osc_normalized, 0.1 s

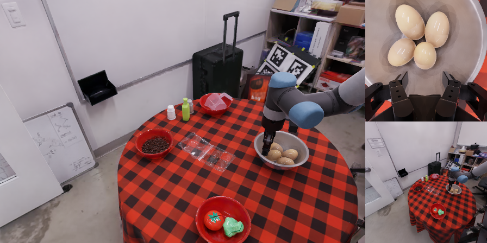R 563 -143 69, 0 0 -100, -44 90 0, 58. Camera 266 503 712, 61 -49 -62, -65 -76 -4

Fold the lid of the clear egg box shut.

[0.001, 0.000, 0.052, 0.000, 0.000, 0.000, -0.37]
